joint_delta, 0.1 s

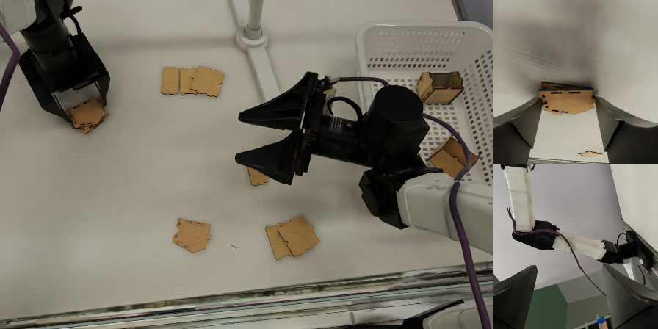R joints 18 91 30 51 -54 101, 273 -48 186, 29 95 -10, -35 0 -94, 74. L joints -9 132 104 -63 1 -40, 406 222 18, -1 -1 -100, 52 -85 0, 60. Camera 21 5 719, 37 -9 -93, -2 -100 9

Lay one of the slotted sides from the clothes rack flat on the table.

R500500500500500500501 L501497533464500501489
